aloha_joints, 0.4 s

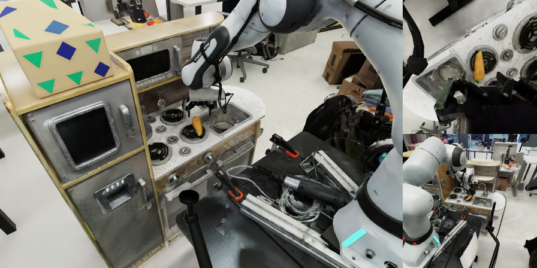R joints -6 61 3 -83 -2 147 22, 710 -34 157, 5 4 -100, 43 90 5, 84. Camera 2 465 798, 61 -44 -65, -59 -81 0
[-0.107, 1.056, 0.053, -1.454, -0.035, 2.570, 0.388, 1.00]

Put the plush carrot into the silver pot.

[-0.095, 1.168, 0.047, -1.347, -0.042, 2.593, 0.386, 1.00]
